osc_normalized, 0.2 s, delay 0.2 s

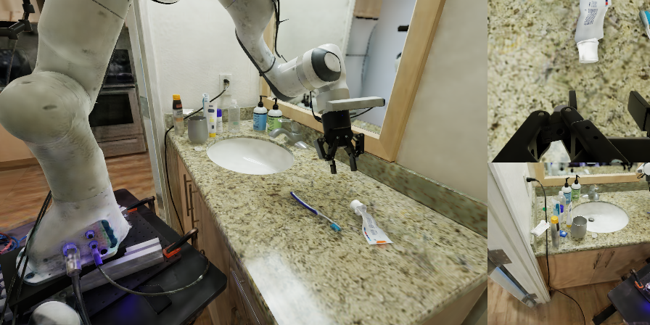R 535 -380 89, -25 -44 -86, -78 62 -8, 57. Camera -96 -579 392, 66 61 -43, 68 -73 2

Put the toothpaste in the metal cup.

[-0.004, -0.008, -0.003, 0.000, -0.001, 0.001, -0.31]
